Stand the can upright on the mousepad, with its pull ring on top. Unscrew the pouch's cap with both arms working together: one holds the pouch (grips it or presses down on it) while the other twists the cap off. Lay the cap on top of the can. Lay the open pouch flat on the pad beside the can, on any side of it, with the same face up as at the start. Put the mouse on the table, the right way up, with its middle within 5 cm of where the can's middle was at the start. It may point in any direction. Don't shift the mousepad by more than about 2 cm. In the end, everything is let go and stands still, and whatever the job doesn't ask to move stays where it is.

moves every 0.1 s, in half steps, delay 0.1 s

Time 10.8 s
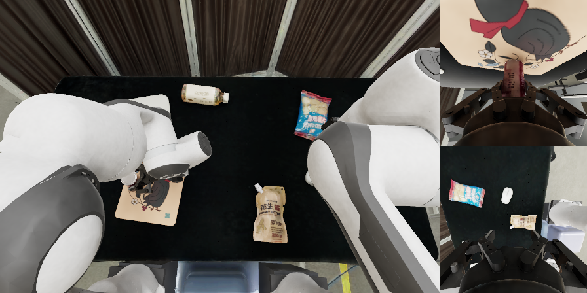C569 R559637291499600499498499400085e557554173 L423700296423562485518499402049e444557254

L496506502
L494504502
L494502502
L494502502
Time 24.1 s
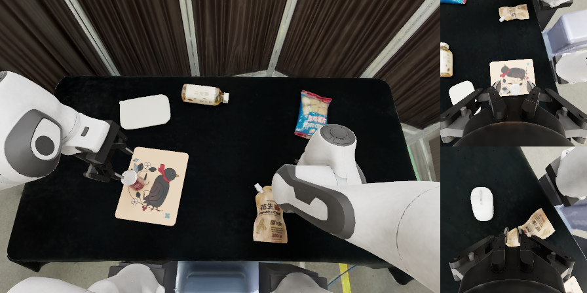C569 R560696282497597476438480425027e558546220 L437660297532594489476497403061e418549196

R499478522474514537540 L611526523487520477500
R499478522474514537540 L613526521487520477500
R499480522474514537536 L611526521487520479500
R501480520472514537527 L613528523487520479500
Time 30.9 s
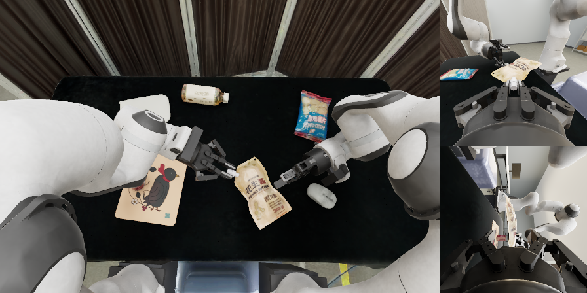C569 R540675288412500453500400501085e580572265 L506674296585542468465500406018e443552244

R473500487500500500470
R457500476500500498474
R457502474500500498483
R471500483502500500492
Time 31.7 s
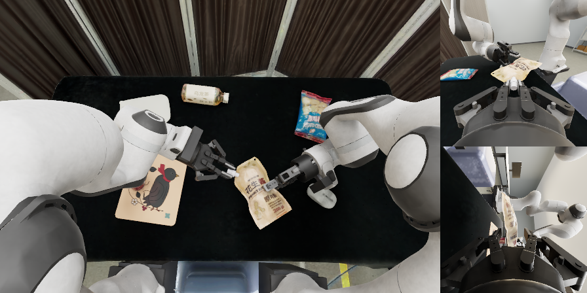C569 R530675283412500453500400500055e577569263 L506674296585542468465500406018e443552244

R500500500500500500460
R502500500500500500460
R500500498500500500460
R500500498500500500468
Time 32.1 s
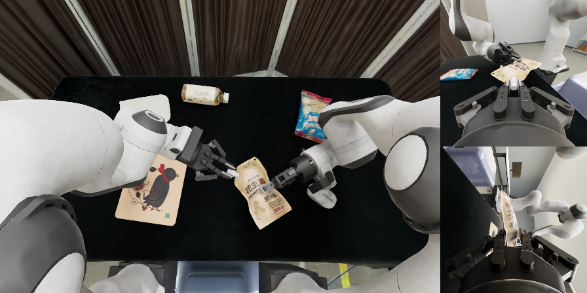C569 R529675283412500453500400500028e576568263 L506673296585542468465500406018e443552244

R500500498500500500477
R500500500500500500483
R500500500500500500484
R500500500500500500484 L500500502484498507490
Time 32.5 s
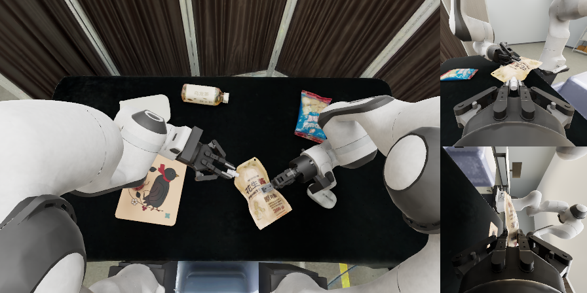C569 R529675283412500453500400500016e576568263 L506673296585542468465500406018e443552244

L500500502469498513490
L502500504463502514490
L502500506463502512490
L500500504463500512490
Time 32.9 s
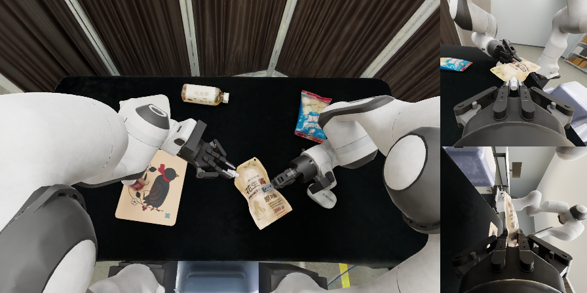C569 R529675283412500453500400500016e576568263 L506674296582542460467477408018e445553247

L500500504463500514490
L500500504463500514490
L500500504463500514490
L500500504463498512490
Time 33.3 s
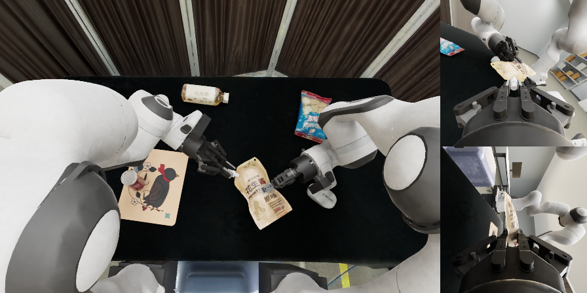C569 R529675283412500453500400500016e576568263 L506674296578537450472449418018e448557253

L500500504463500512490
L500500504463500512490
L502502506463500514490
L502500504463500514490
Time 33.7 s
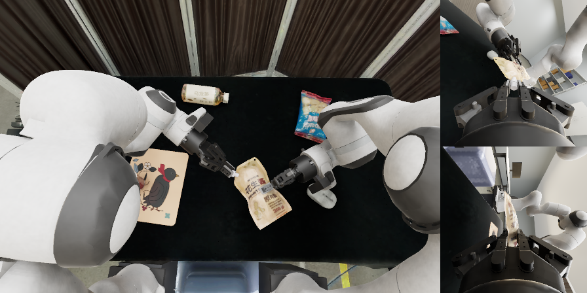C569 R529675283412500453500400500016e576568263 L506674297576530442479426436018e450562260

L500500504463500512490
L498502504463500512490
L498502506463498512490
L498502506463500514490
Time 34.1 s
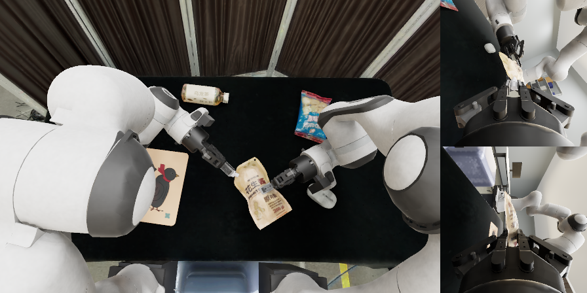C569 R529675283412500453500400500016e576568263 L506674297574520435488410459018e452567266

L498502506463500514490
L498502504463500512490
L498502504463498512490
L498502504463498512490
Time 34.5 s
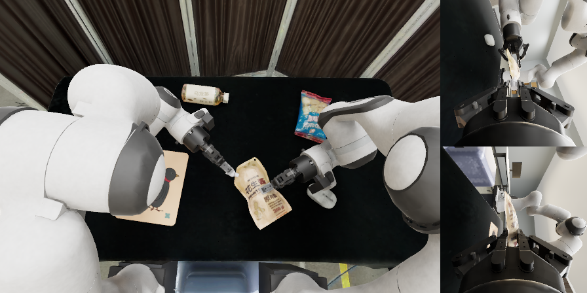C569 R529675283412500453500400500016e576568263 L506674297572509432498401485018e453573272

L498502506463498514490
L498502506463498514490
L498502506463498512490
L498502504463498512490
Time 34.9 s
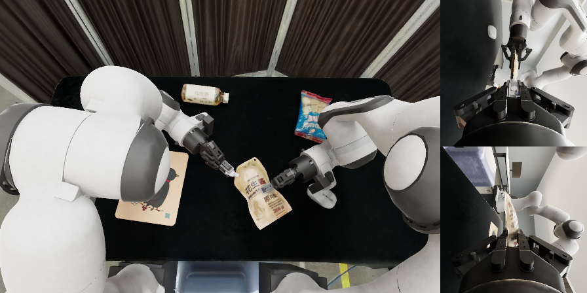C569 R529675283412500453500400500016e576568263 L505675297573497432509401513018e453579277

L496502504463498512490
L494502504465498512490
L494502504463500512490
L498502504478500507490
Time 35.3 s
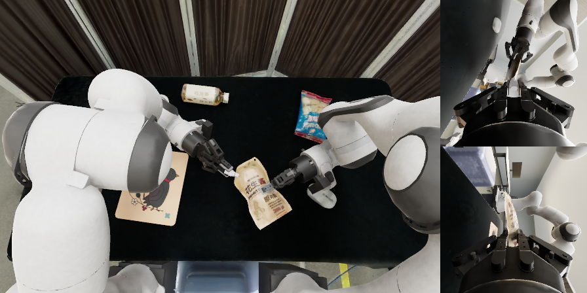C569 R529675283412500453500400500016e576568263 L504675298575486435518410539018e453583280

L500502504
hold
hold
hold
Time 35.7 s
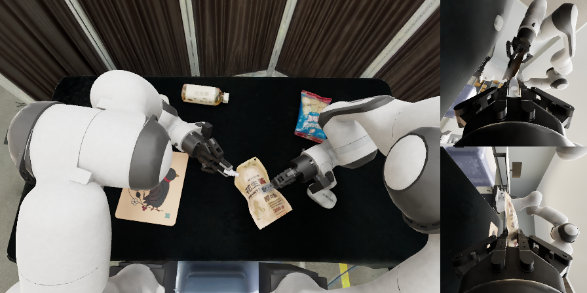C569 R529675283412500453500400500016e576568263 L504675298575484436519413544018e452585282

hold
L480502509
L459500516
L439500521500498504490
L433498517500498508490
R480504507502504494490 L432498501505498526490
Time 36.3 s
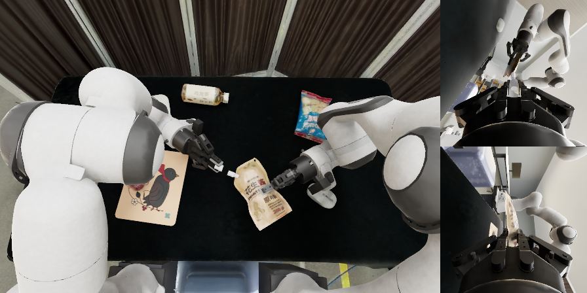C569 R529675282412500452500400501016e576568262 L495675302576485437521413545018e448584282

R458506510502510490490 L430496493508496542490
R418510510503516480490 L425492487510492550490
R396514509505522476490 L427494485510492548490
R384518511507524472490 L431504485510492548490
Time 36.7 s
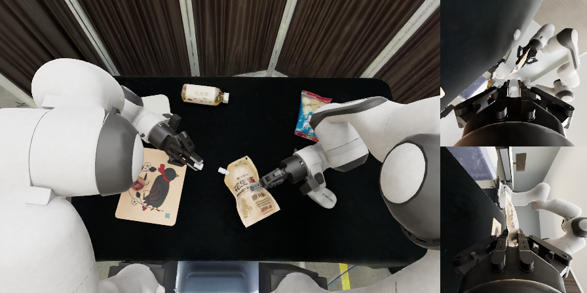C569 R518677284409509460490400499016e571564259 L480674302579512440544420542018e444572273

R384516511505526472490 L431500487508492548490
R385518515505526470490 L429496487508492548490
R383518516505526472490 L427496487508492548490
R383518516505526472490 L429498487508494548490
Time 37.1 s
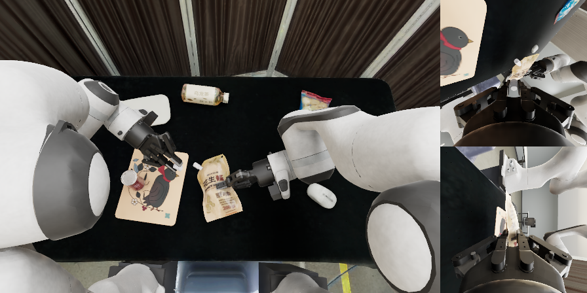C569 R494681287407530477469405499016e559556248 L464674301573543447566438542018e440559258

R385520517505526472490 L429500485508494548490
R387518515507526470490 L427500487510494548490
R385518515507526472490 L425498487510492548490
R387520517505526472490 L425500487508492548490
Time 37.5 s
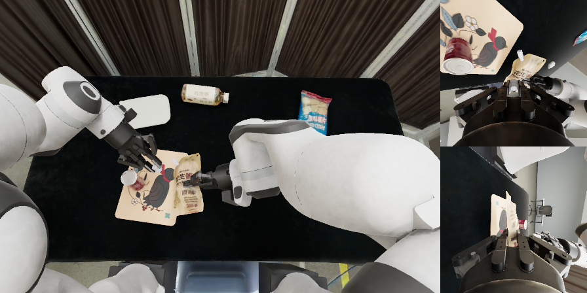C569 R470685289414550495450414502016e547553240 L448674300556570455582462543018e433550241

R391524521505526474490 L423504488508494548490
R415534520503520480490 L419520490508494548490
R435540515503512488490 L417530490508494546490
R463548516502506496490 L434536491505496532490
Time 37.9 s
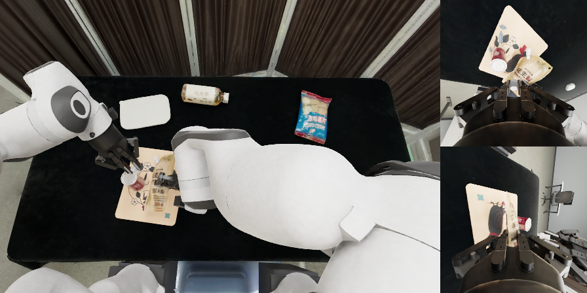C569 R449691291423564508437423509016e537556243 L432675299530588463588489547018e426547228

R473550515 L452534494503498522490
R484536507 L478520499500500510490
R494520504 L494508498
R498508504
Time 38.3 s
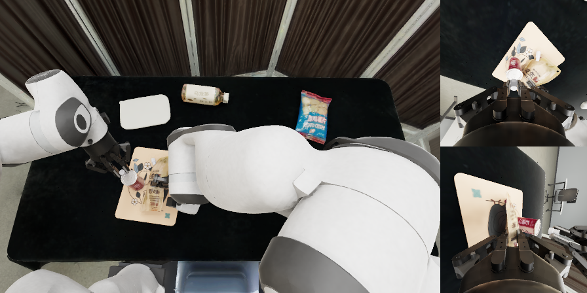C569 R444700293424565510436424510016e532563252 L423681298519592465587500549018e426547228

R500510502
R498510500
R498504502
R498498504
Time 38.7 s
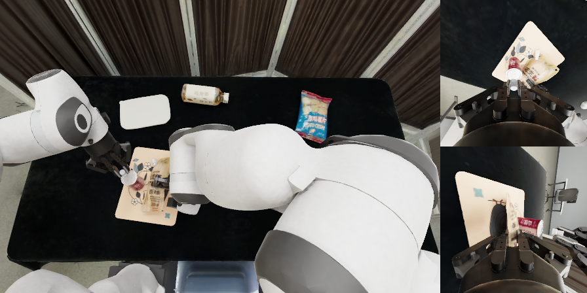C569 R444702293424565510436424509016e531564253 L423681298519592465588500548018e426547228

hold
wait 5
L502516500
L506532498
R500500500500500500531 L506536500
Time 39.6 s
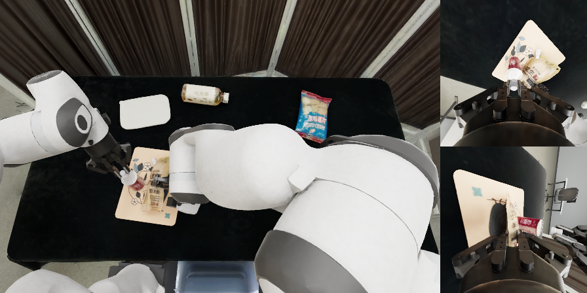C569 R444702293424564511436424510016e531564253 L423682297519592465588500548018e427547229

R500500500500500500531 L504528504
R500500500500500500530 L502514506
R500500500500500500521 L500514504
R500500500500500500512 L500512502
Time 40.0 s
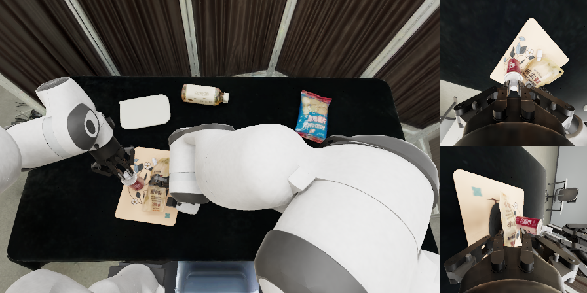C569 R444702293424564511436424510039e531564253 L424687297519592465588500548018e429548233

L500508502
hold
hold
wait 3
R516506497 L500500502500500500532
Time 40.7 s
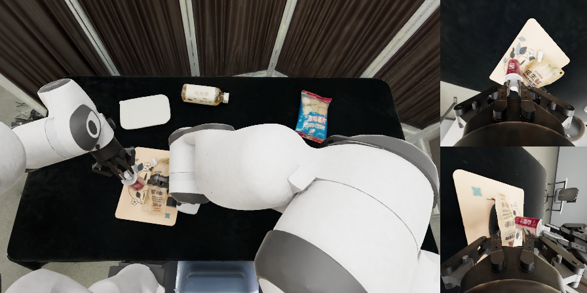C569 R444702294424564511436424510046e531564253 L424688297519592465588500548018e429548234

R532512495 L500498502500500500532
R546510494 L500498500500500500531
R550504494 L500500498500500500522
R552498492 L500476498500500500513
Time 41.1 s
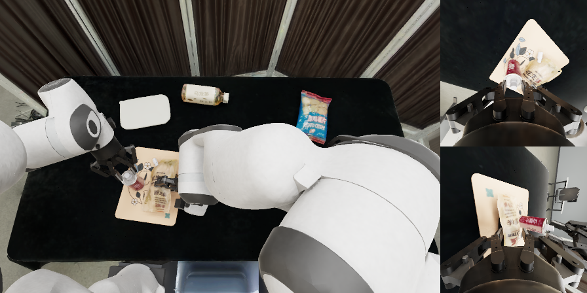C569 R451704293425565511436424510046e533563253 L424688298519592465588500548042e429548233

R554496489 L500454500
R554484491500498500539 L498426502500500500535
R552474492500500500539 L494420502500500500535
R550440492498500500535 L490408508500500502531
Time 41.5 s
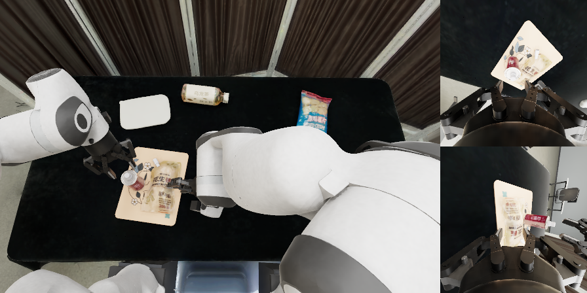C569 R462702291425565511436424509054e538559248 L424678298519592465588499548058e425547226

R549416488498498502527 L491398514500500502522
R550406490498498502518 L491416512498500502513
R547416486498500500509 L492444506
R533446486 L496482500
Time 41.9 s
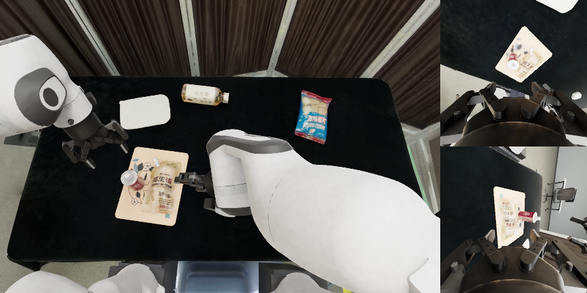C569 R472686290424564512436424509085e545549230 L423659301519592465588500548085e422546216

R524460493 L498494500
R510486496
R506498500
R500504498
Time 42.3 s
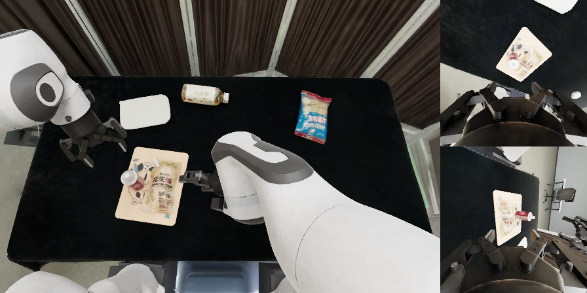C569 R476678289425565511436424510085e548547218 L422658301519592465588500548085e422546216

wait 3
R522504501500492494500
R542506502502486490500
R578508502501476482500
R598508497501470476500
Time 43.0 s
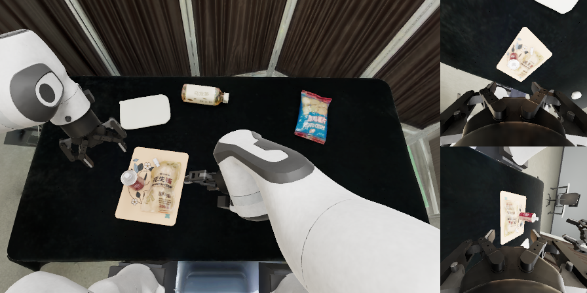C569 R482680289428569506431428503085e549547218 L422658301519592465588501548085e422546216

R612510499499466470500
R610508501499464470500
R612512499499464470500
R614510503501466470500
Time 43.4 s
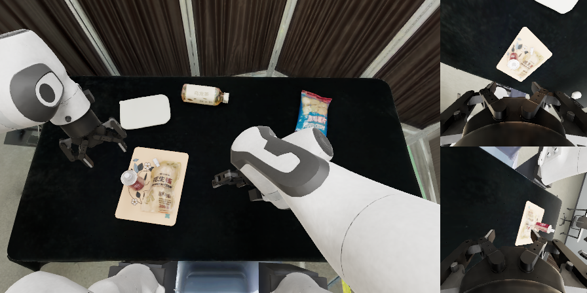C569 R505683289445583490419444483085e552546216 L422658301518592465588501548085e422546216

R614510501501466470500
R612508501500464468500
R612508501499464470500
R612510503501466470500
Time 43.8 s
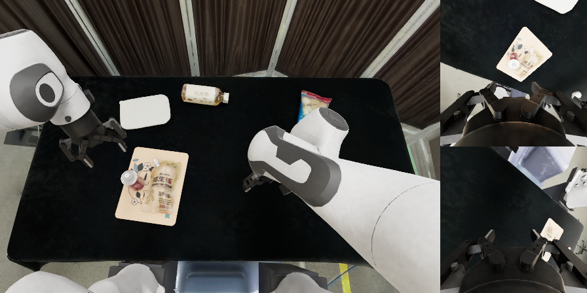C569 R529685289469593479416463460085e554546216 L422658301518592465588501548085e422546216

R614512503501466470500
R614514505500464468500
R614512505500464468500
R614512507503466470500
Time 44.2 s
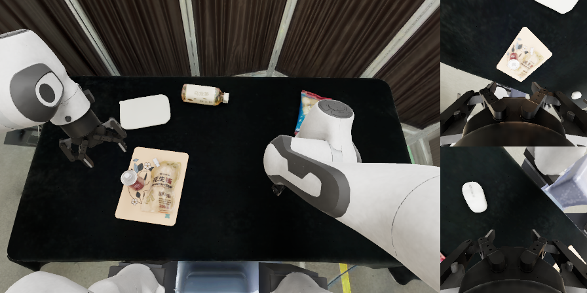C569 R553688290497597475424481438085e556546219 L422658301518592465588501548085e422546216

R614518503503466470500
R614524503503466470500
R592544498503474478500
R574558495503482484500
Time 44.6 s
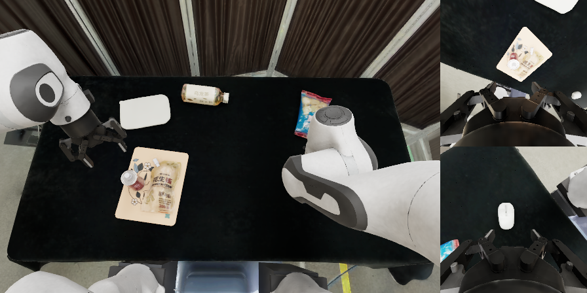C569 R577692290523595478440496420085e558547223 L422658301518592465588501548085e422546216

R542558492502492494500
R522548495
R504520502
R500504502
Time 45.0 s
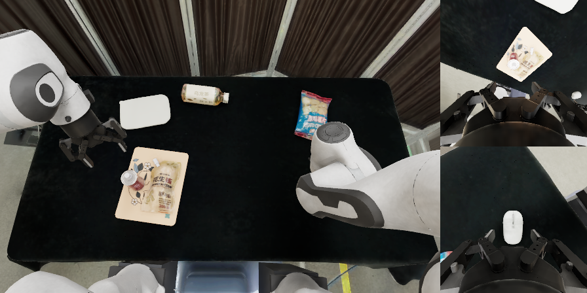C569 R585703288528594480444499417085e564549232 L422658301518592465588501548085e422546216

R498496502
hold
hold
hold
hold
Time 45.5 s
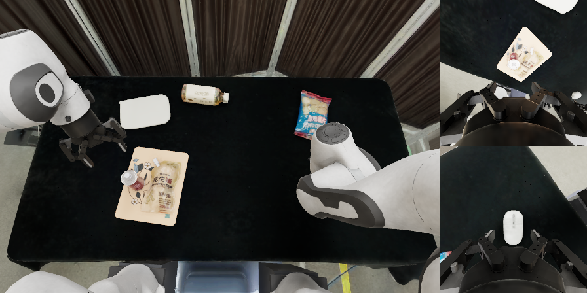C569 R585703289528594480444499417085e564549233 L422658301518592465588501548085e422546216

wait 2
R504514498
R508528496
R512540493500502500489
R514538495500502500489
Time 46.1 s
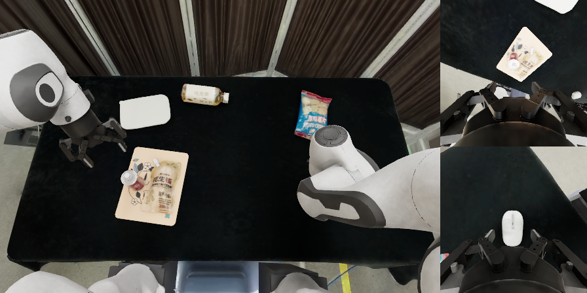C569 R586706287528594480444499417083e565550235 L422658301518592465588501548085e422546216

R512530499502500500492
R510526500
R506518498
R504508500
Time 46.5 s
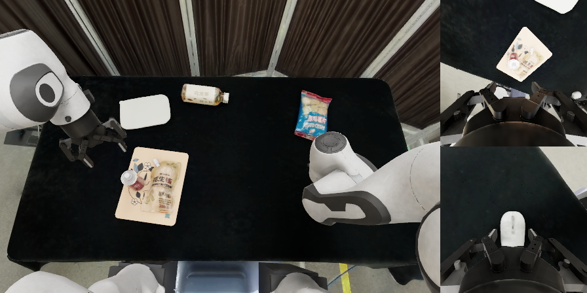C569 R587712286528594480443500418074e569553241 L422658301518592465588501548085e422546216

hold
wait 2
R492500490500514500492
R483500479500526500492
R471498469498534500495
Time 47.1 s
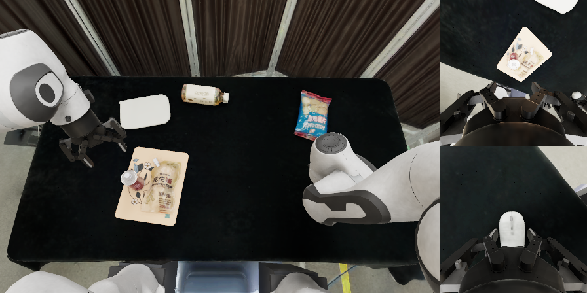C569 R587712285527594479437500422068e569553242 L422658301518592465588501548085e422546216

R466498468498538500500
R465498472498538500500
R465500474500538500500
R461498476500538500500
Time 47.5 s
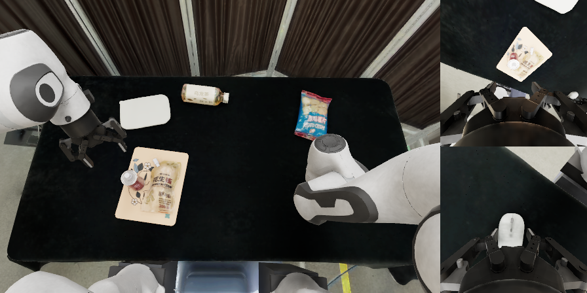C569 R580712279520594472418500443066e567552240 L422658301518592465588501548085e422546216

R459498476500538500500
R453498480498530500500
R447500482498520502500
R433500481500510502500
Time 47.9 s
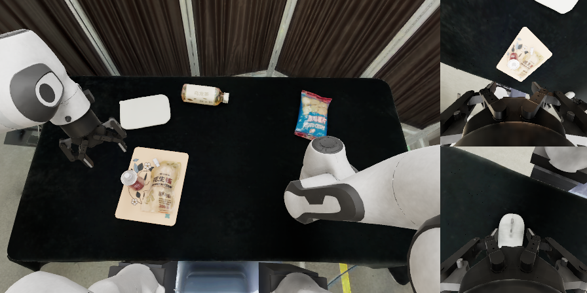C569 R572712275513594468407501464066e564551239 L422658301518592465588501548085e422546216

R425498480
R419498478
R421500478
R423500480
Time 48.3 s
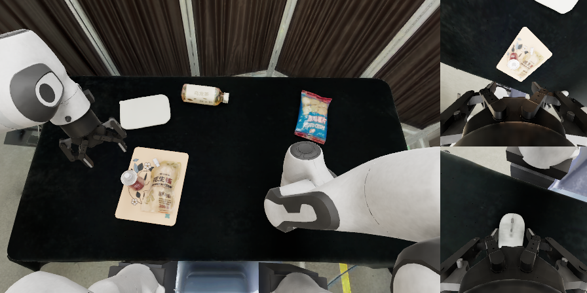C569 R556712271512594468406500467066e559551237 L422658301518592465588501548085e422546216

R423500480
R421500480
R423500480
R423500478
